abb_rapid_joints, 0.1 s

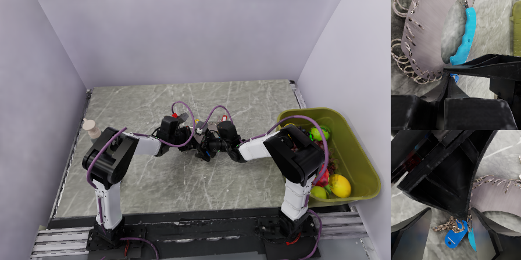R joints 32 108 46 28 -28 -17, 333 -11 39, 36 79 -50, 91 -42 0, 55. L joints -30 115 57 19 27 -40, 350 -10 40, 36 -75 -56, -22 -65 73, 2. Camera -141 19 881, 57 -2 -82, -6 -100 -2
T_ROB_R: MoveAbsJ [31.9,107.9,45.7,28.2,-28.5,-17.3], vmax, fine, tool0;
T_ROB_R: g_MoveTo 54.7;
T_ROB_L: MoveAbsJ [-29.8,115.0,56.8,18.7,27.4,-39.9], vmax, fine, tool0;
T_ROB_L: g_MoveTo 1.8;

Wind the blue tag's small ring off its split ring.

T_ROB_R: MoveAbsJ [31.6,107.4,45.3,27.2,-28.8,-17.2], vmax, fine, tool0;
T_ROB_R: g_MoveTo 54.5;
T_ROB_L: MoveAbsJ [-29.1,115.3,56.6,19.0,27.0,-39.6], vmax, fine, tool0;
T_ROB_L: g_MoveTo 0.0;
